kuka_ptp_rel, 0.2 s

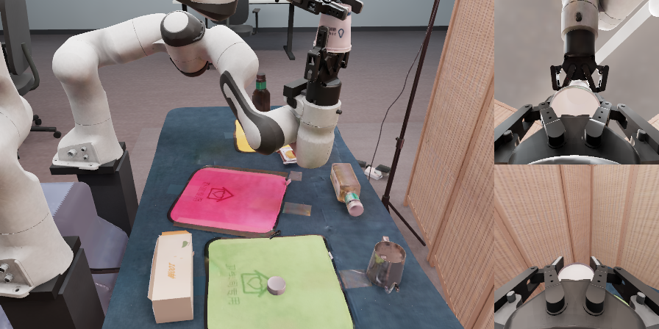R joints 7 6 22 -101 -80 110 61, 679 -122 543, 69 -67 -28, -71 -70 -7, 50. L joints 7 74 -54 -73 -119 66 142, 662 -96 499, 4 -4 100, -71 -71 0, 67. Camera 447 -876 659, 4 85 -52, 100 -5 0

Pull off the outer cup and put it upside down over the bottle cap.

R: PTP_REL {A1 0.00, A2 -0.03, A3 -0.01, A4 -0.07, A5 -0.12, A6 0.06, A7 -0.09}
R: GRIP(50.8)
L: GRIP(71.7)
